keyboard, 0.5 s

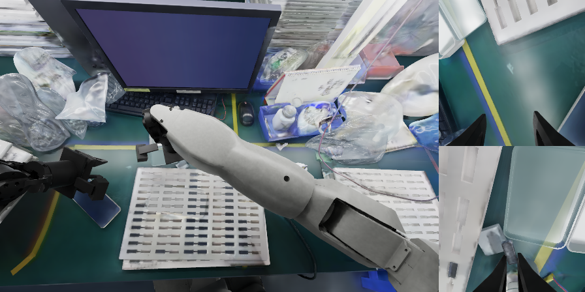R -96 553 196, 2 100 -2, -30 2 95, 10. L -302 507 134, 25 90 35, -34 42 -84, 43. Base. Camera 597, 6 92 39, 100 -6 0

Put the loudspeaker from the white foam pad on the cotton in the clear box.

R> a40 r12 w45 q6 j1 x5 L> x1
